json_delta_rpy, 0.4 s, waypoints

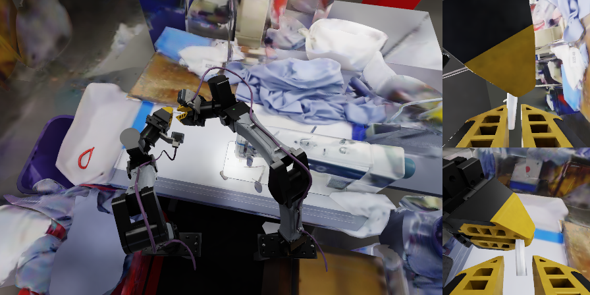R 396 184 358, 9 93 -35, 99 -4 13, 22. L 400 216 365, 85 -52 7, 16 13 -98, 7. Camera -84 41 1045, 46 0 -89, 2 -100 1

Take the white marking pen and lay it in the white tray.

{"right": {"position": {"x": 21.5, "y": -103.0, "z": 14.5}, "rotation": {"roll": -8.1, "pitch": 12.2, "yaw": -17.2}}, "left": {"position": {"x": 11.6, "y": 18.5, "z": -13.7}, "rotation": {"roll": -5.7, "pitch": 6.4, "yaw": 2.0}, "grip": 0.00}}
